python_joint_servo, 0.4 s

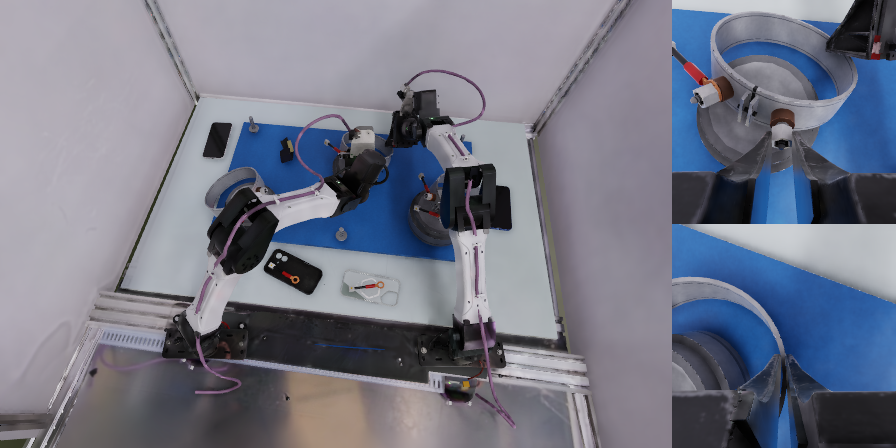R joints 7 144 124 -27 -21 6, 602 -155 60, 58 44 -69, 29 -90 -33, 5. L joints -48 129 95 3 -37 -25, 468 -69 115, 91 -9 -39, -7 -99 8, 15. Camera -149 -25 937, 47 3 -88, 3 -100 -1
right.servo_j([0.123, 2.522, 2.161, -0.463, -0.365, 0.107])
right.gripper.move(0.005)
left.servo_j([-0.841, 2.253, 1.659, 0.057, -0.654, -0.429])
left.gripper.move(0.015)

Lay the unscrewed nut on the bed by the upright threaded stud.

right.gripper.move(0.000)
left.servo_j([-0.804, 2.184, 1.511, 0.148, -0.587, -1.060])
left.gripper.move(0.000)
